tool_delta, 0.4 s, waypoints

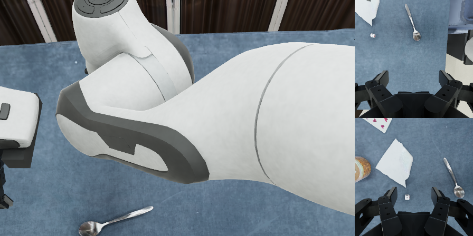R -91 675 349, 0 100 0, -13 0 -99, 58. L -253 566 207, -1 100 -3, 1 -3 -100, 85. Camera 868, 0 88 47, 100 0 0

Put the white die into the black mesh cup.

R428479556500500504494
